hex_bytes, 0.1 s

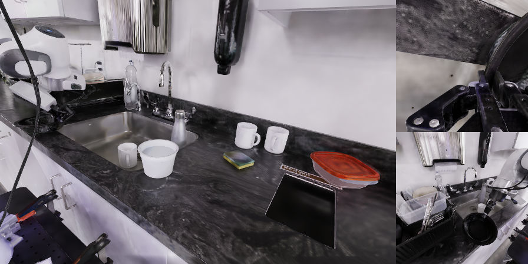R -519 289 710, -28 92 29, -91 -35 22, 14. Camera 490, 3 38 92, 100 -8 0

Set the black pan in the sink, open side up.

79D734780800800800FFE
